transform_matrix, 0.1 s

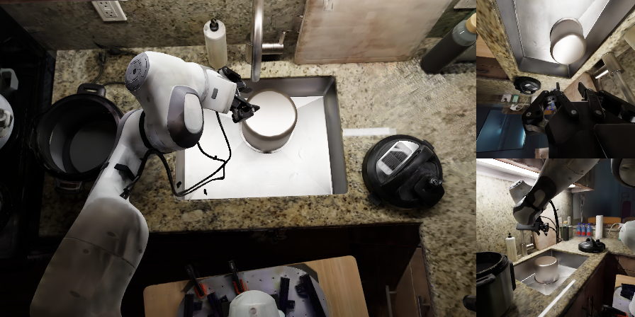R 571 -82 207, 9 -63 -77, 99 16 -2, 48. Camera 242 4 989, 23 -4 -97, -15 -99 0
matrix: -0.137 0.987 0.088 0.571 0.757 0.161 -0.633 -0.082 -0.639 -0.020 -0.769 0.207; gripper: 0.048

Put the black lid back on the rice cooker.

matrix: -0.201 0.972 0.119 0.548 0.795 0.233 -0.560 -0.106 -0.572 -0.018 -0.820 0.186
